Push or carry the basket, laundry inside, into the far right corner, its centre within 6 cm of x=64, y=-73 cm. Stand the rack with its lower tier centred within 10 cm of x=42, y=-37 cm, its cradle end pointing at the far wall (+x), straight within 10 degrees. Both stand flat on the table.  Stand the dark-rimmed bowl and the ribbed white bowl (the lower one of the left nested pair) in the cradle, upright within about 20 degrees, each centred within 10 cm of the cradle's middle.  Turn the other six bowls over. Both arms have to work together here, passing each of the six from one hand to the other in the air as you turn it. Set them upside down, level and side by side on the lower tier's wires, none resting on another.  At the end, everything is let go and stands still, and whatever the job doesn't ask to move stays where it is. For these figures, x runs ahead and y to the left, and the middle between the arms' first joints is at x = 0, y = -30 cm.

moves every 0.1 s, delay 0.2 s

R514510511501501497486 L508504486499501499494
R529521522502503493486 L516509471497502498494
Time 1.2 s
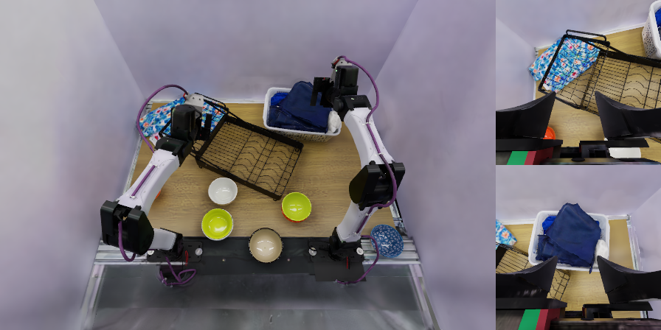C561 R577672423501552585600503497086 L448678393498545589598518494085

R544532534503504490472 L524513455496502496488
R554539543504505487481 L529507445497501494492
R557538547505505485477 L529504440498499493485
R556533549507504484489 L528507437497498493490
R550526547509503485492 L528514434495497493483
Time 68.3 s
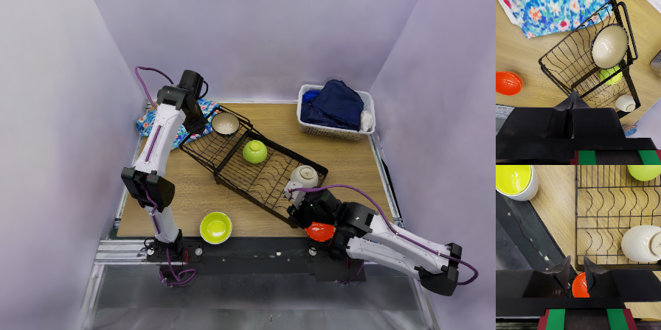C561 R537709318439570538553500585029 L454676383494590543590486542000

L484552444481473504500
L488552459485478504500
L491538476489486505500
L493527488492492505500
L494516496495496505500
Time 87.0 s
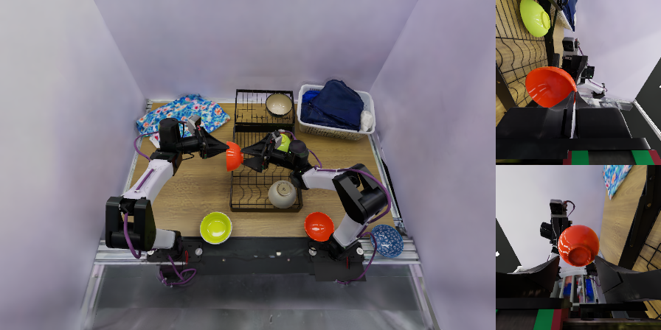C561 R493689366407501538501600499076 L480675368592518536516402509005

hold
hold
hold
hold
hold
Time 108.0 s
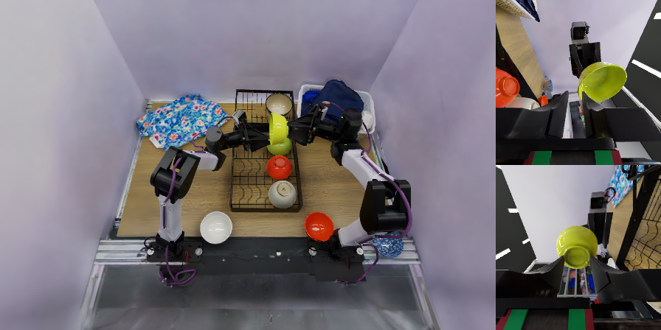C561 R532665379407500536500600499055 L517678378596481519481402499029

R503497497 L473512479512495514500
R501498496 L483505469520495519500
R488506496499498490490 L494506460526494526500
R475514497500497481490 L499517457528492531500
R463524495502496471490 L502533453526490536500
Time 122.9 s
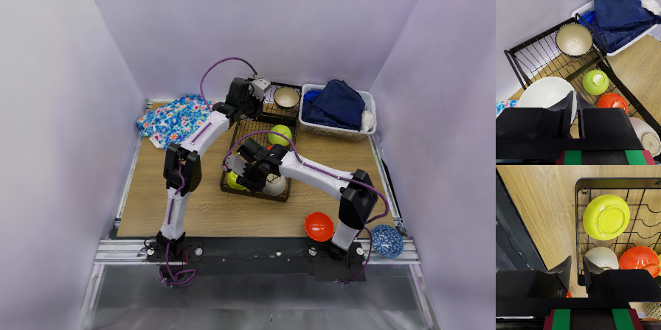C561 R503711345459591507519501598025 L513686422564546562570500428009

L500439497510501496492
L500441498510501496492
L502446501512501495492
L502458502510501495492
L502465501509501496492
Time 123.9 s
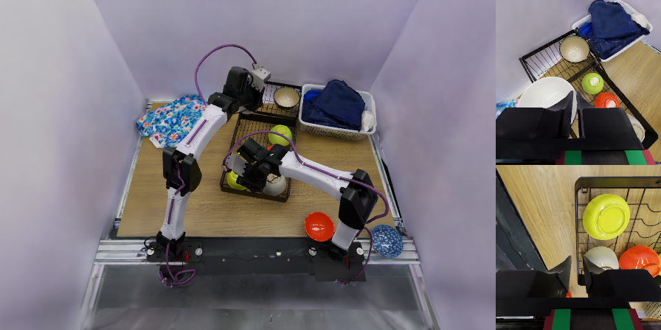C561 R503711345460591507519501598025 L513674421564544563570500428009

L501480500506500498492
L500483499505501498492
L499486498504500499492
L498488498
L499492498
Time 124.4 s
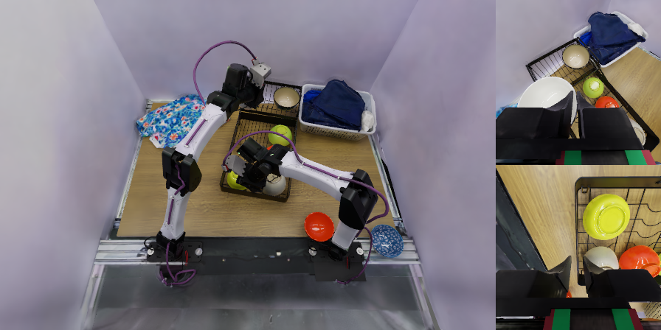C561 R503711345460591507519501598025 L513669422566539565570502428009

hold
L500507500
L500512501497500501492
L500513501497500501492
L500513501497500501492
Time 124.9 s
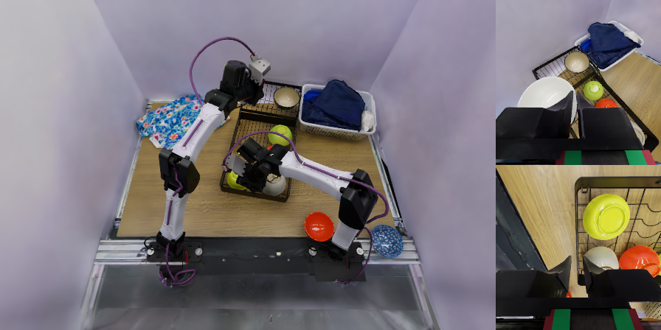C561 R503711345460591507519501598025 L513663421566534566570504428009

L500512501497500501492
L500508501
L501506501
L501506501
L501505501
R499509500 L500506501
R499519500 L501505501
R499527500 L501505501
R500534499 L501505500
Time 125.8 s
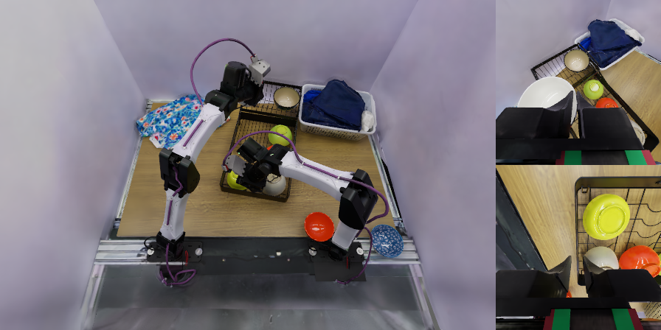C561 R503711345459591507519501598025 L513665421566535566570504428009

R500531499 L501505500
R499525500 L501505501
R498518501 L501505501
R499514501 L501504501
R500511501
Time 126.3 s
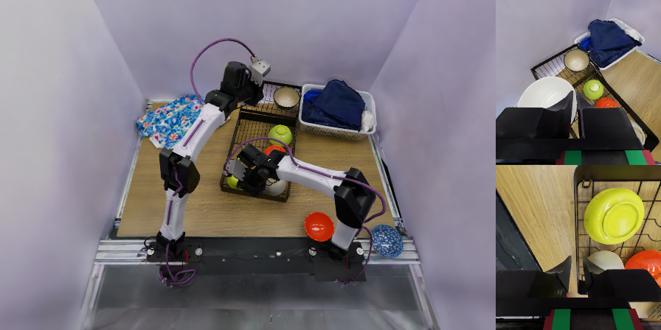C561 R503719345460592506519501598025 L513665421566536566570503428009

R501511500 L500497499
R502510498 L500494499
R502510498 L500493499
R503510497500500499487 L500493500
R503510498500500499487 L500493500
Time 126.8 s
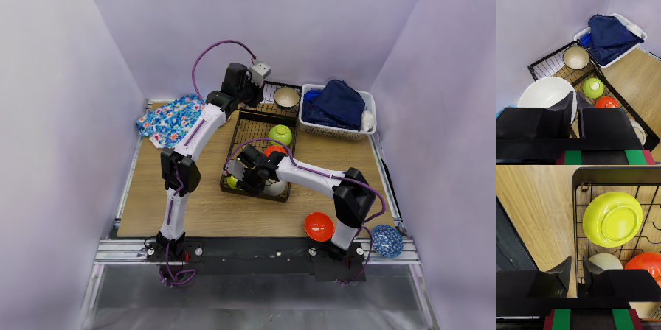C561 R502720345459591508519501598025 L513668421566538565570503428009

R503508498500500499491 L500493499
R501504500 L501494499
L500495499
L500495499
R500500499500500500493 L500495500
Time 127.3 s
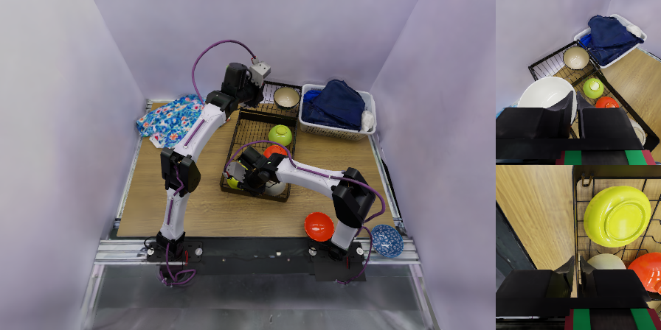C561 R503723345460591507519501598012 L513668421566538565570503428009

R501500499499500500493 L500495499
L500495499
L500495500
L500496500
L500496500
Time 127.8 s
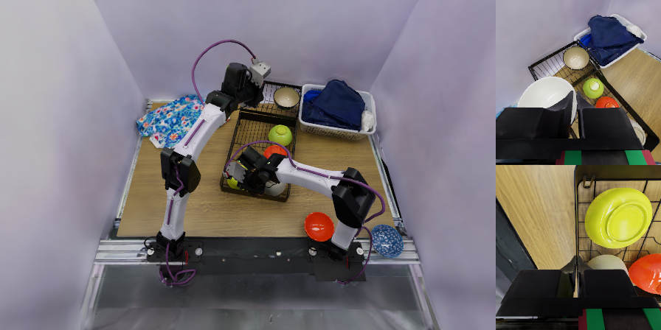C561 R503723344459591506519502598003 L513668421566538565570503428009

R504502494498499498500 L500496499
R508504487496499497500 L500496499
R514506480493498495500 L500496499
R520507474491497494500 L500496499
R526509466489496492500 L500497499
R532510458486495490500 L500497499
R537511450483494489500 L500497499
R542511443480493487500 L499498499
R542510442480493488500 L499498499
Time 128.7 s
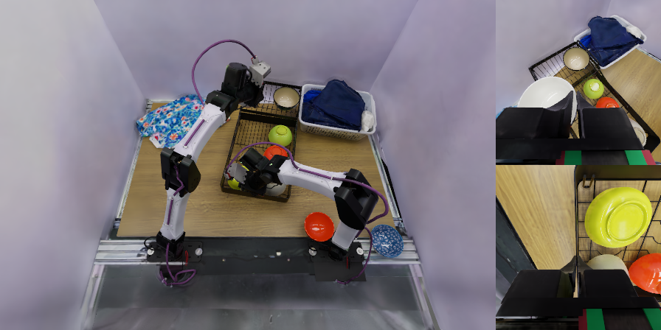C561 R504723343458591507518501598003 L513667421566537565570503428009

R541510442481492488500 L499498499
R539508443481492489500 L500498499
R539508444482492490500
R538507445482493490500
R537506446482493491500
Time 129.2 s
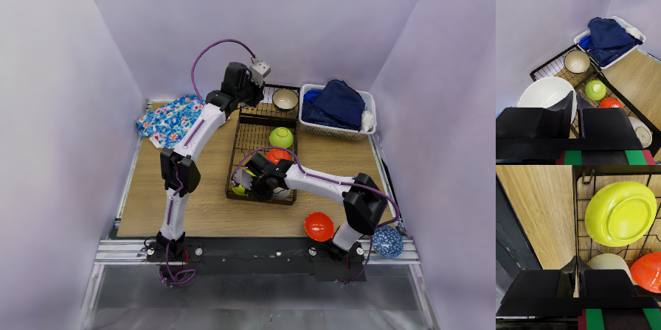C561 R510724338460592504513502599003 L513667421566537565569503428009

R535506447482493491500
R534505449482493491500
R534505450482493491500
R533505450482493492500
R532504451483494492500
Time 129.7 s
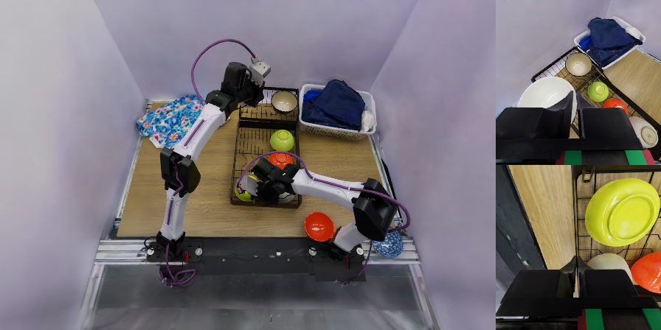C561 R515724333461592501508502600004 L513666421566537566569503428009

R530504452483495492500
R527504455483495492500
R525503458483496492500
R523503460483497492500
R522503461483497492500
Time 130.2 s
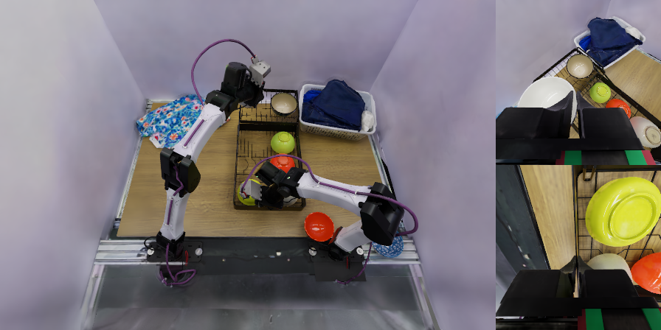C561 R519724329462592499504503600004 L513666421566537566569503428009

R522503461483497492500
R522503461483497492500
R513500474489498496500
R504498488495498500500
R497495499500499503500
R490492509504500506500
R491492508504500505513
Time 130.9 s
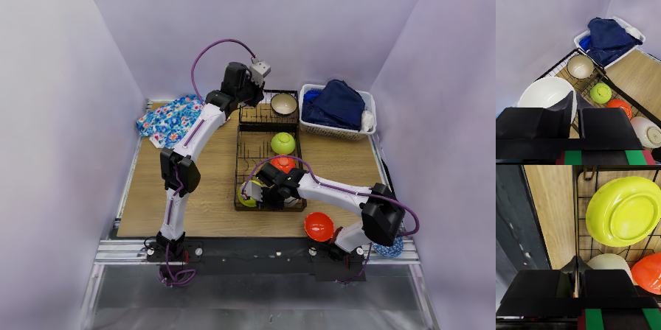C561 R520724328462593498503503600004 L513666421566537566569503428009

R492492507503500505513
R492492507503500505511
R492492508504500505500
R492492509504500505500
R492492509504500505500
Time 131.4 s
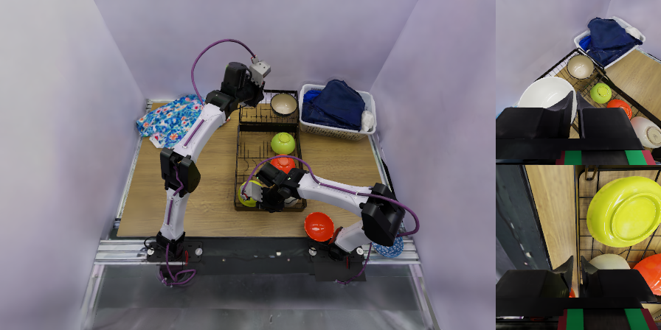C561 R519725328462593497502504600016 L513666421566537566569503428009

R492491509504500505500
R493486508504500504508
R494482507503500503508
R496472505502500502506
R496463505
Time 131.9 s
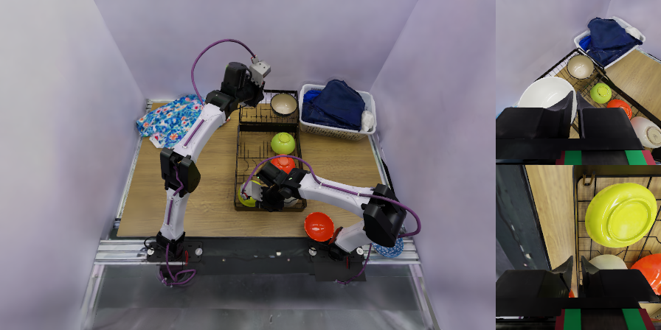C561 R518723328460592499502502600020 L513666421566537566569503428009

R498458504
R501459502
R504473499
R506486498498500497500
R507495497498500497500
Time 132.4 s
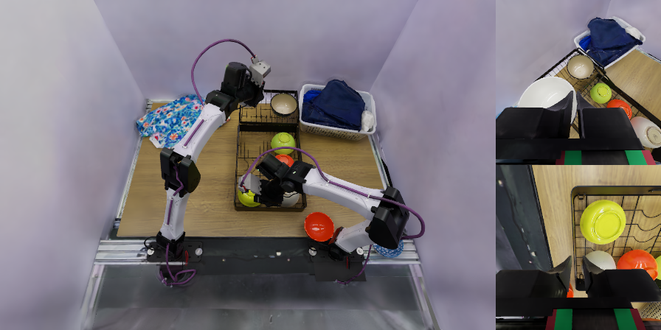C561 R516711331456590501502500600023 L513666421566537566569503428009

R505496499
R502495500
R501495501
R500495501
R499496501
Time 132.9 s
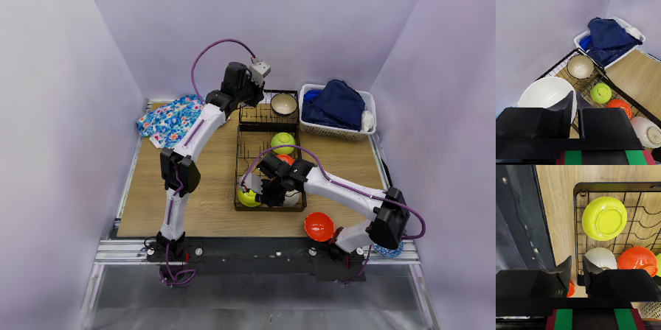C561 R517710329458591500502501600023 L513666421566537566569503428009

hold
hold
hold
hold
hold
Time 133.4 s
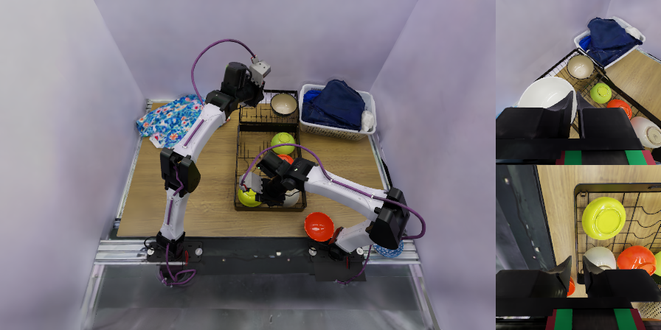C561 R517709329458591500502501600023 L513666421566537566569503428009

R507501497501509498500 L499501495505502498492
R516502492501519497500 L497503491511503496492
R526504487502531495500 L505510500515505495492
R535506482502538494500 L515506514520506493492
R539509481503544493500 L525504536521505492492
R542512482502549492500 L527518546517505494492
R545514482502552490506 L523540549507503499492
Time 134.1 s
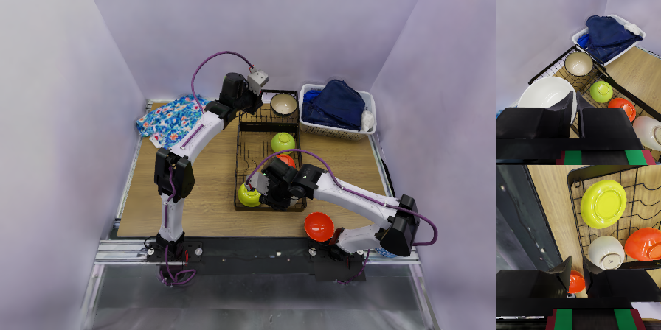C561 R523707326461591510524499597023 L513671419569530566568506427009

R547515481502554490506 L517554547499502503492
R549515482502555489505 L509544530497502504492
R551515482503556489500 L502527517498501503492
R550516484504554489500 L498514507
R550518485504551489500 L498508506
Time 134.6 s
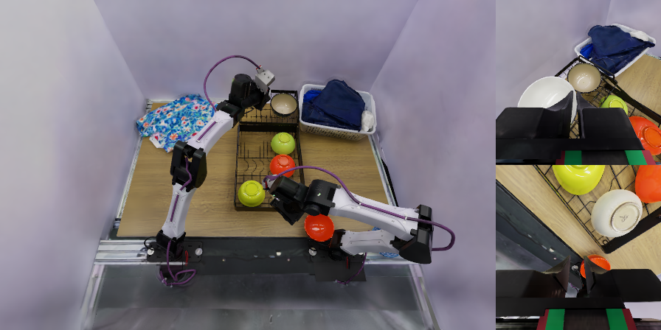C561 R536708316477593527570496571029 L521680433572523566566509425009

R546524489504543489500 L499509505
R542529493505537490500 L499510505
R531524498505525492500 L499510505
R522516501505516493500 L500510505
R514508504506509495500 L500511504
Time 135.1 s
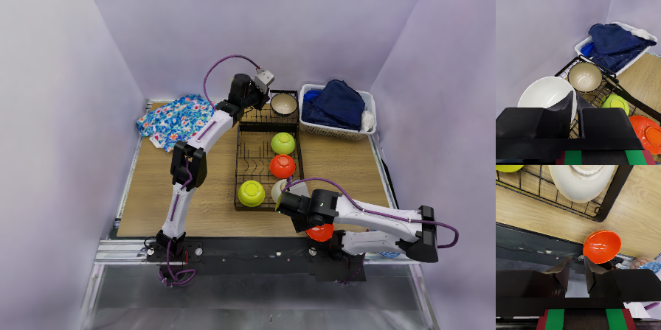C561 R550713309500595532595490530029 L521680433572523565565510425009

R513507504505506495500 L501510502
R513507504505504494500 L501506501
R514507504505503494500
R512506503504502495500
R509504503503501496500
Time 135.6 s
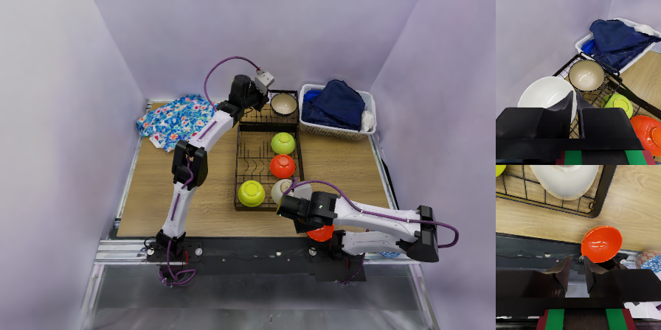C561 R551715308504594533597488520029 L520683435572525565565510425009

R504501502
hold
hold
hold
hold
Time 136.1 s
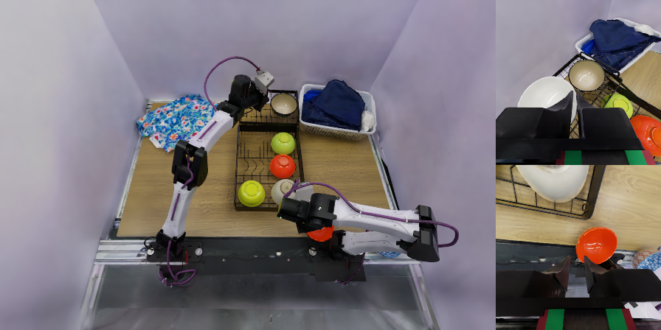C561 R554716309509593536597484518029 L520683435572525565565510425009

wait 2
R501510499 L501513503498500501492
R502518499 L502528507495500503492
R503524500 L502540510493500504492
R498524502 L502549511491500505492
R494519503500500505500 L499548506490500505492
R493515504501500505500 L496539503491500505492
